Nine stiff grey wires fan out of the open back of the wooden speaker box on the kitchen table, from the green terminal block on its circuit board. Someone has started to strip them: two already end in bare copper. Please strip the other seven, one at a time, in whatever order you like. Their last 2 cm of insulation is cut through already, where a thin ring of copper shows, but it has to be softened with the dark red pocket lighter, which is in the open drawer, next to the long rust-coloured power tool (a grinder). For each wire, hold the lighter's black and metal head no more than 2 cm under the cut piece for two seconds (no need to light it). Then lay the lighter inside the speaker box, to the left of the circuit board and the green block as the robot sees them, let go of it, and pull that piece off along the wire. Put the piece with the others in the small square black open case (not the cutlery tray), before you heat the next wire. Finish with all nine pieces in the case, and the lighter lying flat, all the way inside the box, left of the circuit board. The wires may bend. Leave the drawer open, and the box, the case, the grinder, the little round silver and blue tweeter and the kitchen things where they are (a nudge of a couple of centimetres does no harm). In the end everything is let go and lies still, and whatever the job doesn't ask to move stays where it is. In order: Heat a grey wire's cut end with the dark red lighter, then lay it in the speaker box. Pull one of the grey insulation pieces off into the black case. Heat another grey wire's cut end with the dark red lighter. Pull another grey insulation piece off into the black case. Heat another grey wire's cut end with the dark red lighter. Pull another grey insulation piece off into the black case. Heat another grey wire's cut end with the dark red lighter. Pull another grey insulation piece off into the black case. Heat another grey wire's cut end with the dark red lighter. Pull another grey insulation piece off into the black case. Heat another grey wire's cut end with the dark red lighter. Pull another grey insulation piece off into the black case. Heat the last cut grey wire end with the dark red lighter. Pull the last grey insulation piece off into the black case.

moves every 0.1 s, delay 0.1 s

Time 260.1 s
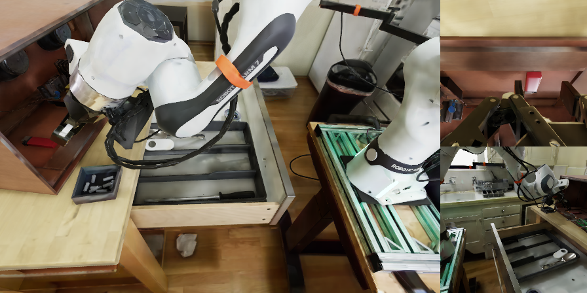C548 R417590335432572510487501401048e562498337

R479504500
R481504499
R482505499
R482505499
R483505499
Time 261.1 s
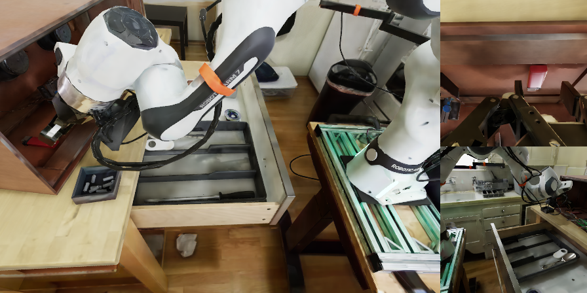C548 R410592336430571510486500401048e557504338

R493502499
R493502498
R495502499
R497501500
hold
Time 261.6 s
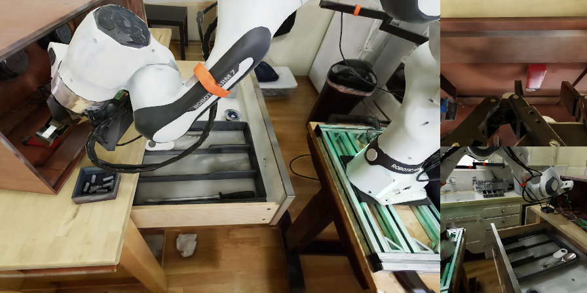C548 R408592336431572510486500401048e556505338

hold
hold
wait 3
R494505500500498500500
R488509501500497500500
R487509501500497500500
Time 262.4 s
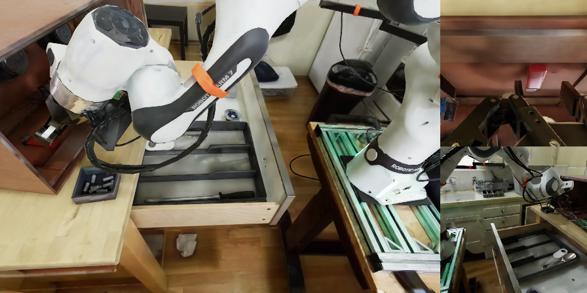C548 R408593336431572510487501401048e556506338

R484511502500497500500
R484511502
R484511501500497500500
R486508500
R488508499
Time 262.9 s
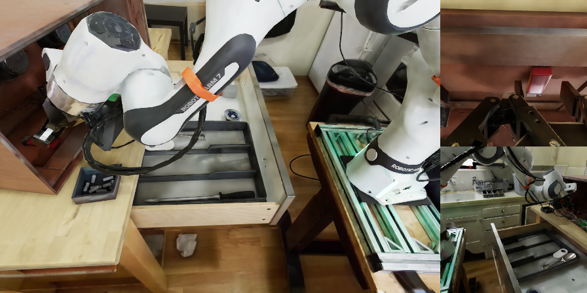C548 R404596337432573507490501400048e553511341

R489507499
R490508499
R490508499
R491508499
R492507499
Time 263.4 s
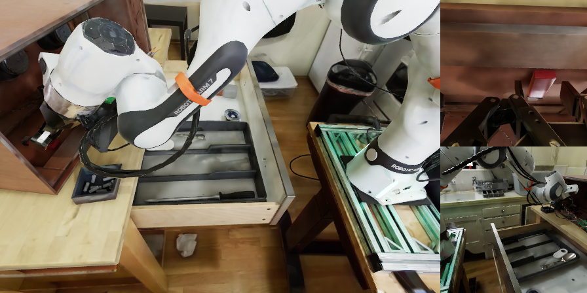C548 R401598337432573507491501400048e551514342

R493505499
R495503499
R496501499
R497501498
R498501498500500501460
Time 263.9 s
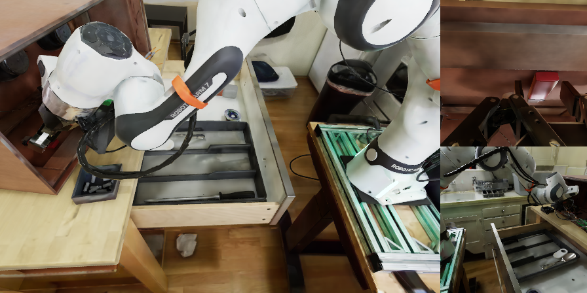C548 R399599337431573506491501400048e550517342

R498502498500500501460
R499502498500500501460
R499501498500500501465
R499500498500500501475
R499500498500500501477
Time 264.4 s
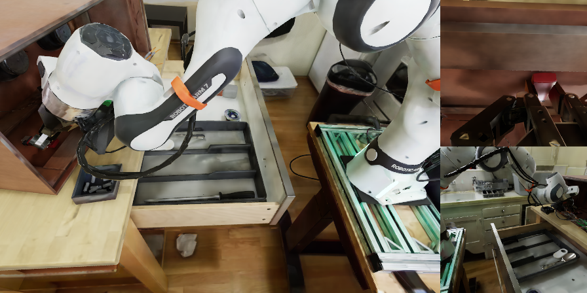C548 R399600337431572506491501400023e550517342

R499500499500500501477
R500500499500500501477
hold
hold
hold
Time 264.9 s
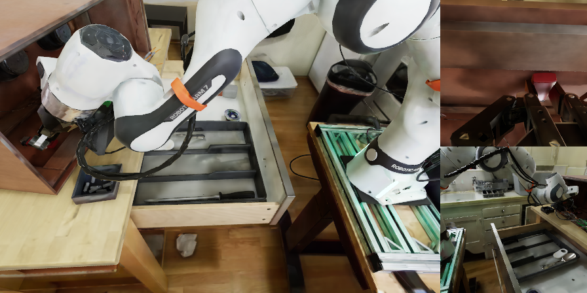C548 R399600336431572506492501400023e549517342

hold
hold
hold
hold
hold
